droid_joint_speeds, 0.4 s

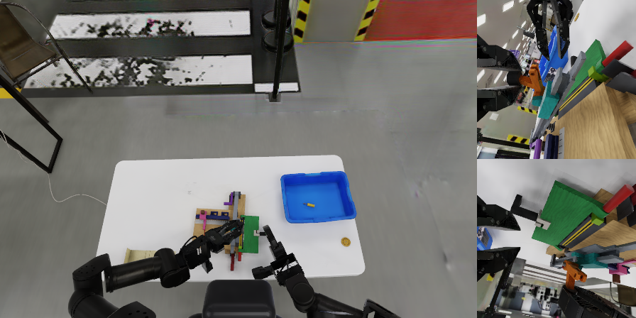R joints -6 -52 61 -123 63 42 17, 405 -122 84, 82 28 -49, 41 29 86, 27. L joints -48 56 -91 -115 -110 11 -16, 408 -4 149, 58 -73 -35, 65 68 -34, 24. Camera 55 -30 1339, 49 2 -87, 1 -100 -2

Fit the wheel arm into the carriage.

[0.00, 0.00, 0.00, 0.00, 0.00, 0.00, 0.00, 0.74, 0.25, -0.12, -0.08, 0.29, -0.70, 0.51, -0.10, 1.00]
